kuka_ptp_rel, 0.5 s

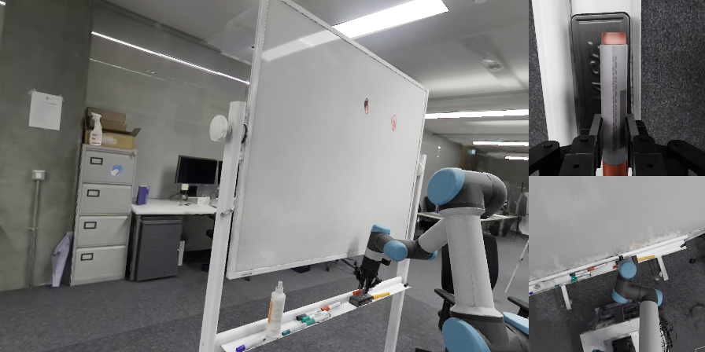R joints -210 -68 114 -142 -86 61, 561 -146 66, 13 0 -99, -99 1 -13, 15. Camera -117 1057 576, 78 -62 -5, -61 -78 14

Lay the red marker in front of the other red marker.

PTP_REL {A1 9.70, A2 -0.83, A3 1.45, A4 -1.12, A5 -0.84, A6 8.07}
GRIP(0.0)
